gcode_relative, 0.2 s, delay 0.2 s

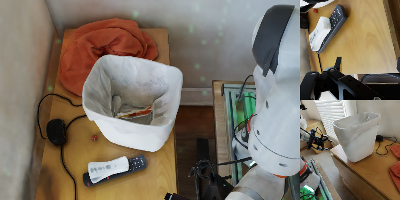R 272 220 60, 68 -38 -63, -63 14 -77, 89. Camera 332 433 1022, 4 -51 -86, -100 -7 0

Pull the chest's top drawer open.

G91 G1 X-0.9 Y-11.4 Z-6.3 A-1.1 B-0.7 C1.3 S88.6
